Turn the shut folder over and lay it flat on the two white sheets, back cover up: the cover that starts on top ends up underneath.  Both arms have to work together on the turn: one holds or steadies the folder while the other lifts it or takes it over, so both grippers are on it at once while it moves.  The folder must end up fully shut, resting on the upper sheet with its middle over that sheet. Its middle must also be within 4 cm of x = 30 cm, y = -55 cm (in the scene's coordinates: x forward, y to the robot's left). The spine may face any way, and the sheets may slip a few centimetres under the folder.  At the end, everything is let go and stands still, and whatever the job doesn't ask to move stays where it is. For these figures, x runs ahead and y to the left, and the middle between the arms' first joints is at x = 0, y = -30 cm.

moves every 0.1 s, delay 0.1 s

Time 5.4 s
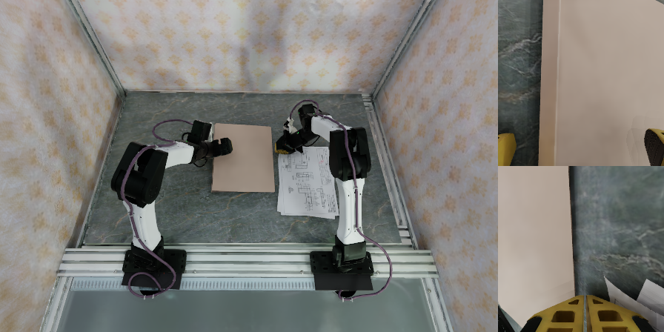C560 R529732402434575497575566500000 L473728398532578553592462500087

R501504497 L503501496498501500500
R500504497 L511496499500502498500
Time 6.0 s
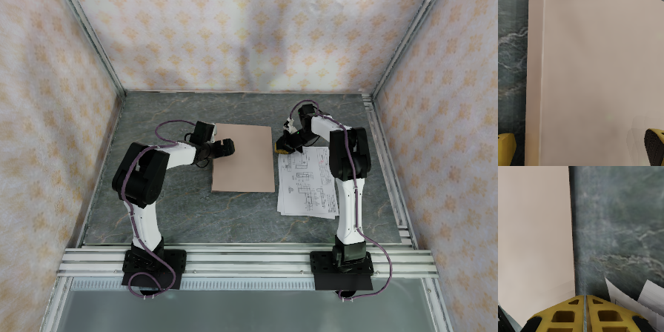C560 R529732402434575497575567499000 L476728397533578553592462499087

R498504497 L523493501500505495500
R498504497 L525492501500505494500
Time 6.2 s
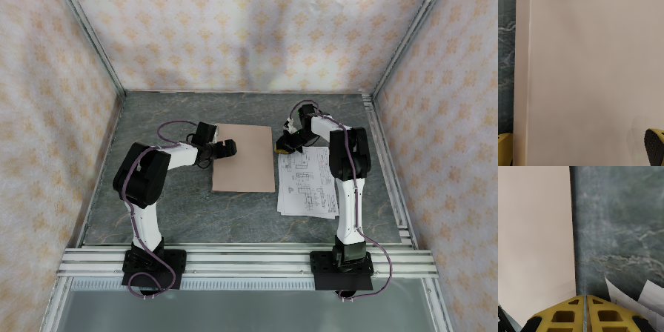C560 R529732402433575497575567499000 L478728396534578552592461498087

R497505497 L528491501500506493500
R497504497 L531491501500506493500
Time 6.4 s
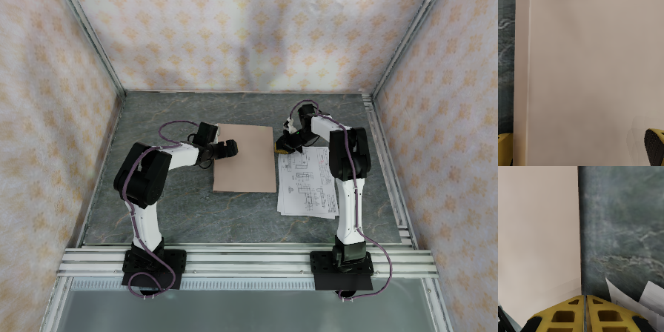C560 R529731402433575497575567499000 L479728396534578552592461498087

R498504497 L530481501501507492500
R497505497 L533471500501508491500
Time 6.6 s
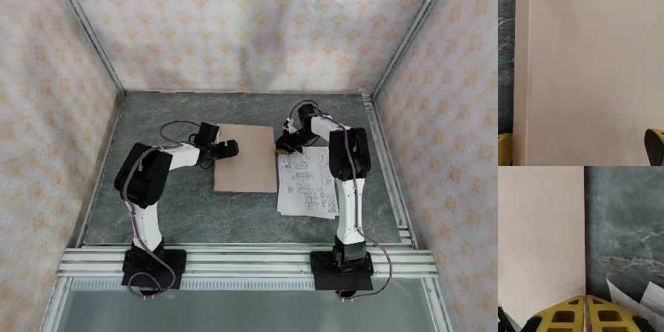C560 R529731402433575497575567499000 L480728396534578552592461498087

R497505497 L533460498500508490495
R497505497 L532449496499508490495
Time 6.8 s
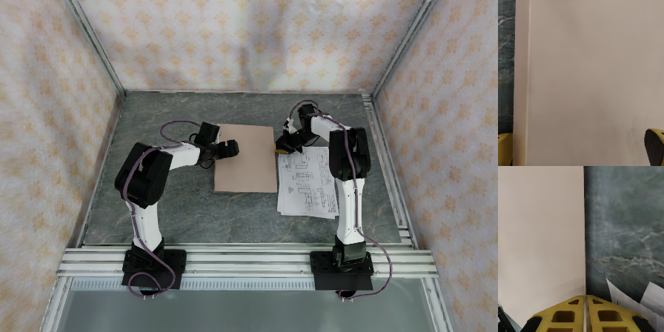C560 R529731402433575497575567499000 L480729396533579551593462499086

R498505497 L529439497500507490481
R498505497 L527430497501507489483
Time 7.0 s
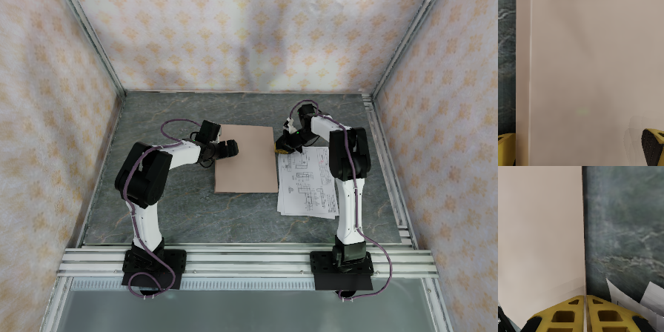C560 R529731402433575497575567499000 L479728395531582548593464502079

R498505497 L529423499502506491472
R499505496 L532420501503506492481
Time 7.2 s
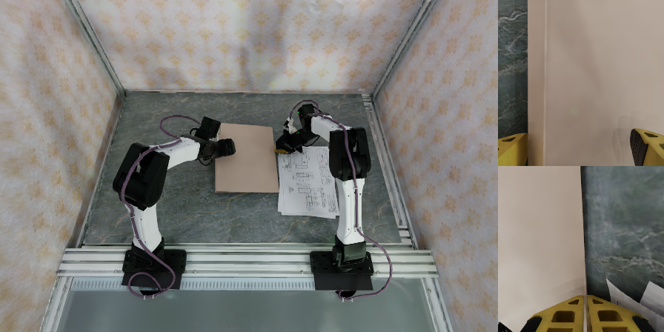C560 R529731402433575497575567499000 L478724394528584546594466504063

R499505496 L535422502504506497474
R499505496 L539424503506506501484
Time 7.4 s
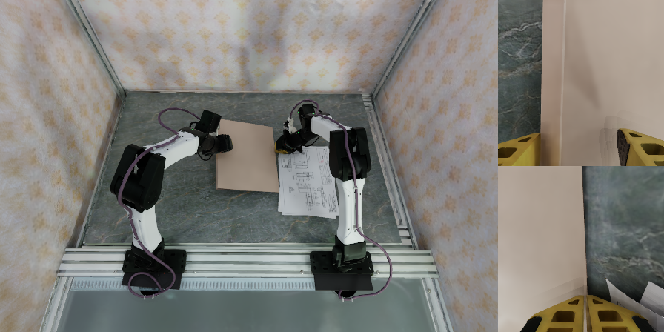C560 R529731402433575497575567499000 L477718394525586544595470506046

R499505496 L545425503506507506466
R499505496 L550431501505507509474
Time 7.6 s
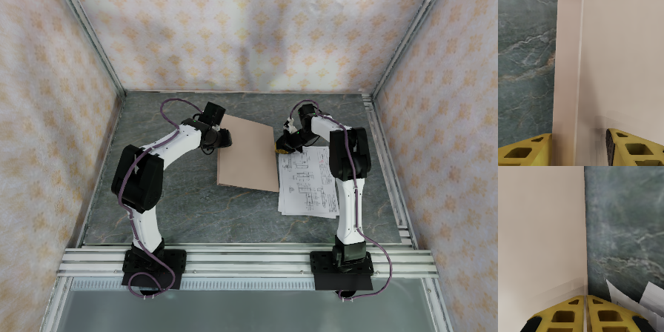C560 R529732402434575497575566499000 L479709396519587546597476506032

R499504495 L552446497502506513479
R499504495 L543471494497502520484
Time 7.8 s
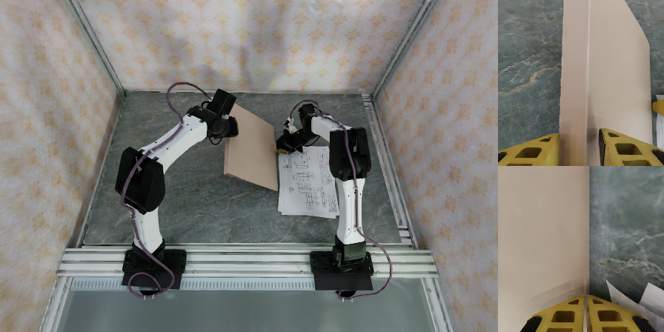C560 R529731403434575498575566499000 L485697398519584550597477501025

R499505495 L531489489494500520486
R499505494 L526495483494499516487
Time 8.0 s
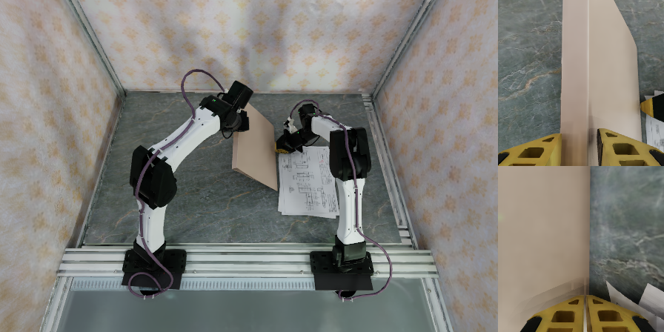C560 R529731403433575498575567499000 L494688399510585552599490498022

R499505494 L508488478496501512487
R499505494 L493477476496504511490
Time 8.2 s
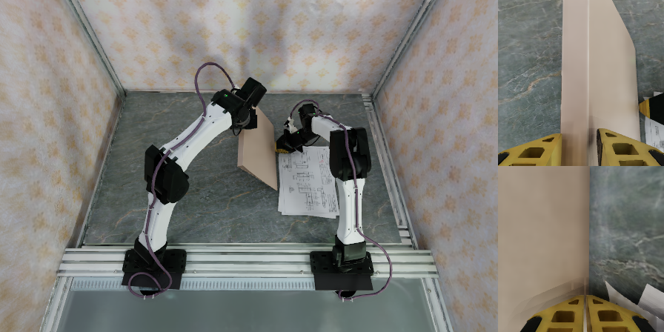C560 R529731403433575498575567499000 L497686399504585553600496498022

R503489490500500498500 L487469475498516514490
R507474487 L484461478500526518490
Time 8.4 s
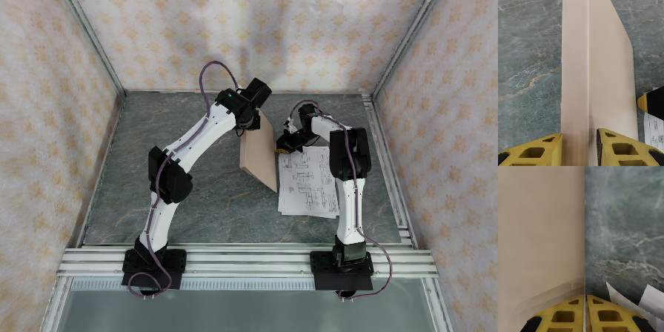C560 R529731403433575498575567499000 L499683395501585552600501496021

R512449480501501499500 L487463478503534521490
R517425479503502499500 L490461474506539521490
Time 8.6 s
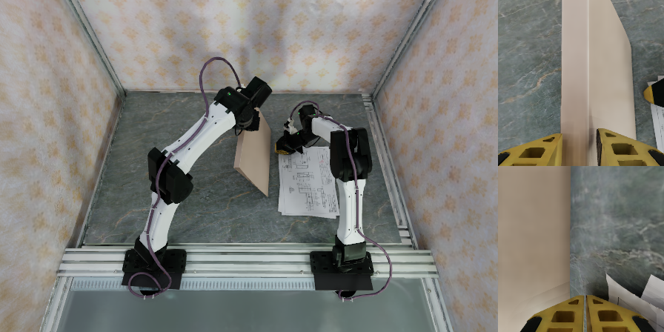C560 R529731400434575497575566499000 L498681394501586552599508486021

R520404480506503499500 L492462463508543521490
R522395482508504500500 L493463457511545520490
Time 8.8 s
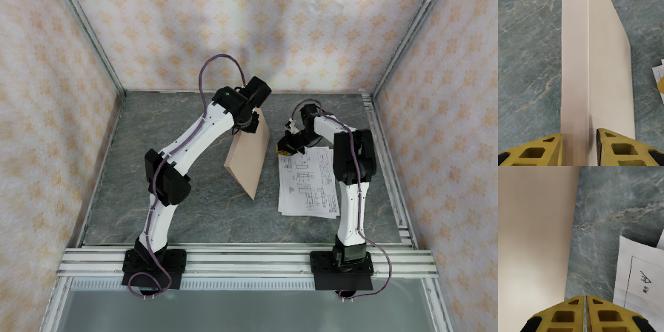C560 R530722397434575497575566498000 L496679391502585552593517469021

R525400478507505499500 L494466452514545518490
R528406476505506498500 L496468451516545515490
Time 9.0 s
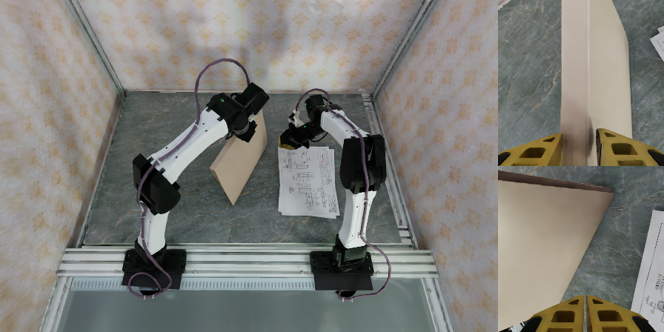C560 R530711395433574500574567501000 L494677385503585552586525455021

R538429468507516492500 L492471447519544512490
R547449459509525485500 L490472445520543510490
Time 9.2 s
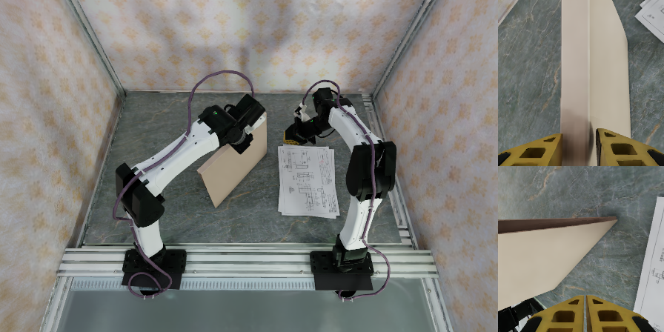C560 R534696391433575504575567501000 L492675375509583555567536435021

R556477452511534481500 L485473446521541507490
R560493461515540480500 L484475448520538505490
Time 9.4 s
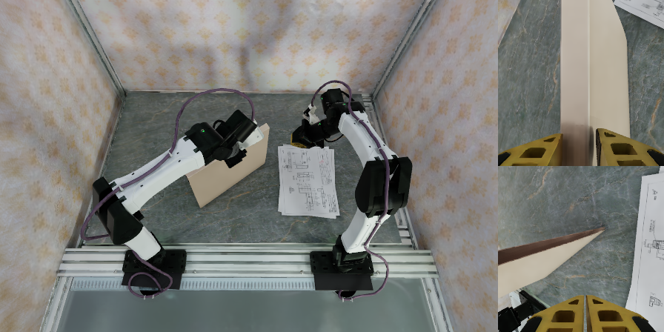C560 R538691384437577509577563496000 L490675367514581557554542427021

R536503469518531484500 L492483469517527501490
R511503473520521488500 L501490486512517497490
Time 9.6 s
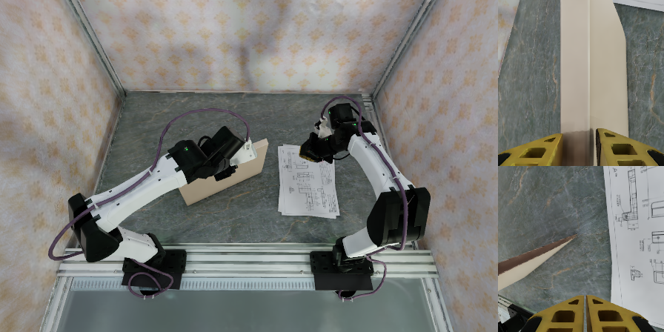C560 R545691372447583519582555486000 L485675358520578559537549421021

R478495476520505493500 L509496502508510495490
R456490476518493497500 L509502507504506494490
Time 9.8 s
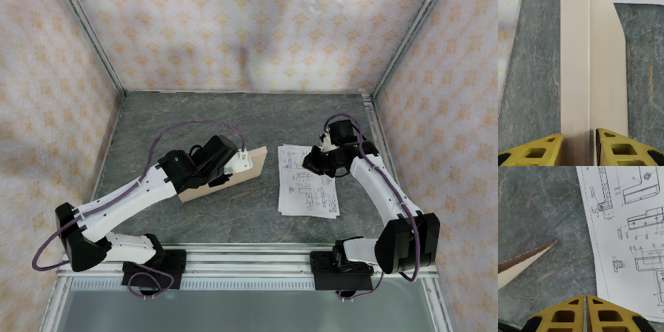C560 R547695362458586529585549480000 L483675354526575561528554421020

R450486473517487500500 L507502505502504495490
R452488467515485502500 L505501502501503496490
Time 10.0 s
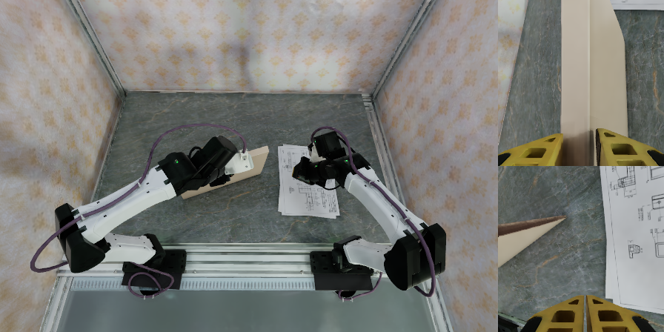C560 R537696354456585528587548491000 L484676355528573563527557422020

R500500500500500500500 L500500500500500500490
R500500500500500500500
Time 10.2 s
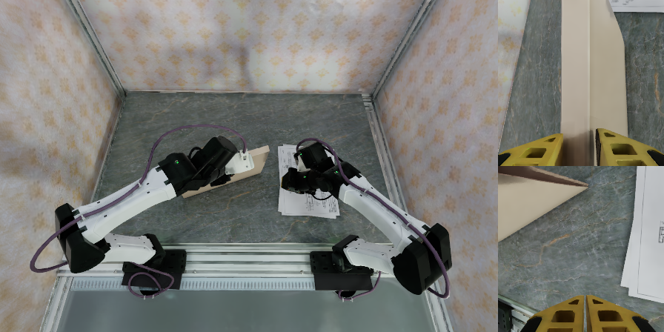C560 R529698347453585524588548502000 L485676356529572563527557422020

R506497509501504500500
R494489497505497501500
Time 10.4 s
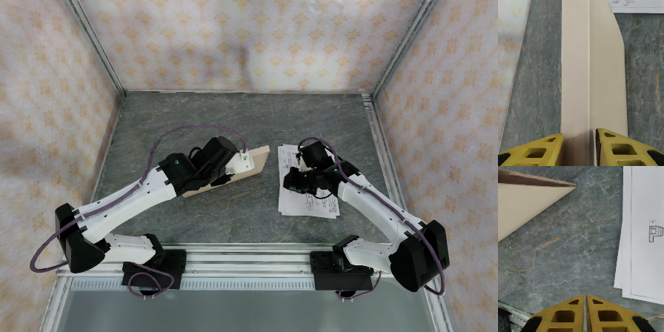C560 R532700349456587523589546496000 L485676356529572563527557422020

R498488501505499502500
R503487505505501502500
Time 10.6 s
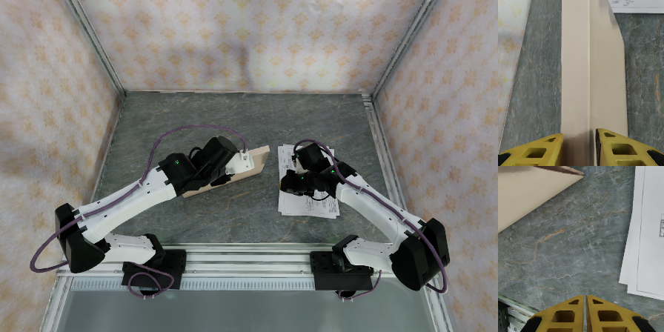C560 R530701347455587522589546499000 L485676356529572563527557422020

R503488505505501502500
R494486494507497502500 L499502499503501500514
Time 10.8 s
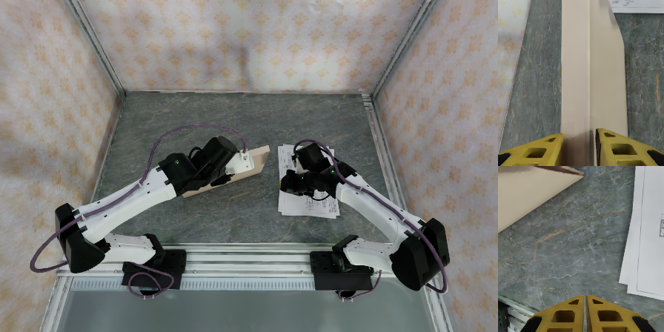C560 R530701347455587522589546499000 L485676356529572563527557422020

R485486482509492503500 L500504498507502500507
R473487463512485504500 L499505499510502502509
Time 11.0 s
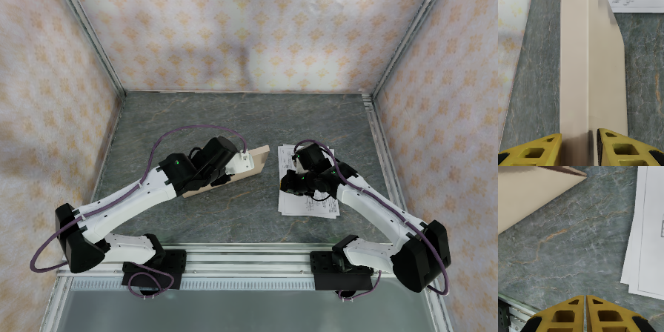C560 R529699346453586522588547502000 L485676356528571564527558423026

R467490453513482505500 L500504497511502503500
R467491448514481507500 L500505497511502505508
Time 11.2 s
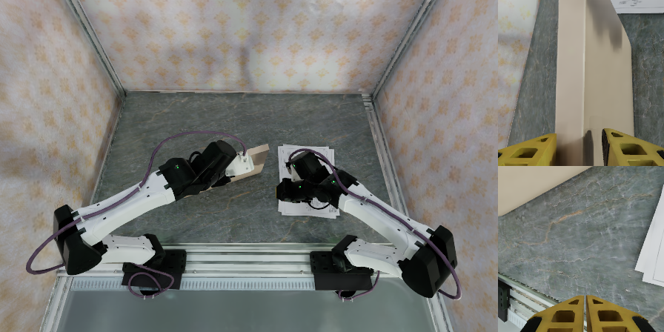C560 R523698337450584519586548515000 L485676356528567568527563427030

R469490450514482508500 L499505498512502505506
R474493449512482509500 L499500498508502504509
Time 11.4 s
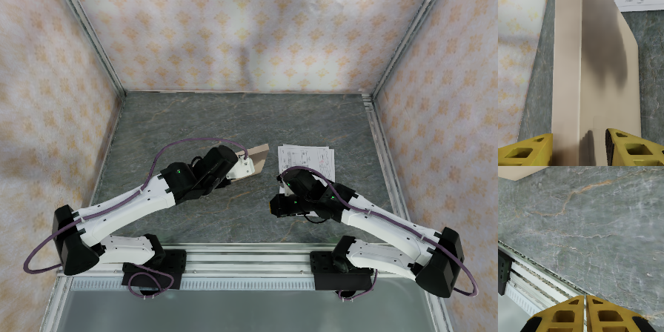C560 R518698325445582515582549530000 L485677357527564572526568431035

R476495449511483510500 L499496498504502502506
R482496449509484511500 L498493500502502502511
